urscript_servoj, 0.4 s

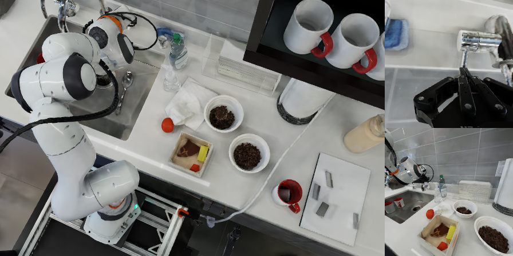R joints 50 38 -30 -120 -11 202 32, 679 292 130, 71 19 -68, -23 97 4, 0. Camera -8 -307 1401, 27 12 -96, 41 -91 0
servoj([0.8723, 0.6683, -0.5231, -2.0968, -0.1977, 3.5258, 0.5668])
rq_move(255)

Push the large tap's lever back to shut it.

servoj([0.8154, 0.6855, -0.4727, -2.0507, -0.2284, 3.4869, 0.5782])
rq_move(254)
